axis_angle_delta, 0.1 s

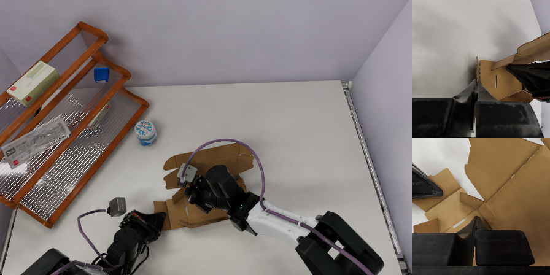R 322 42 38, 35 75 -56, 91 -41 1, 0. L 276 128 19, 86 -30 -41, 11 -67 73, 1. Camera 58 13 918, 46 -3 -89, -4 -100 1

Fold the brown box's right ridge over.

right position: -0.4 -0.7 0.6; rotation: 0.53 -0.62 0.58 1.7
left position: 0.0 0.0 0.0; gripper: 0.0
